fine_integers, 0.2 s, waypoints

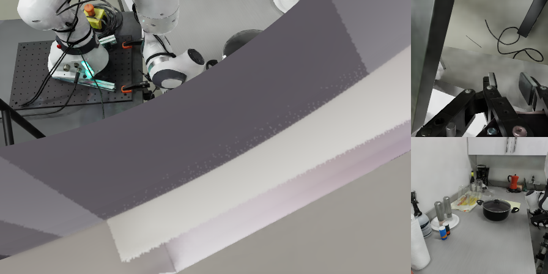R 245 -208 -46, -46 -18 -87, 80 35 -49, 33. Camera 366 -777 1100, 4 38 -92, 100 -9 0
24513,-20757,-4563,-15299,-23282,5920,3327

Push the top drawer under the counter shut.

24174,-22554,-4487,-15413,-23122,6369,3382
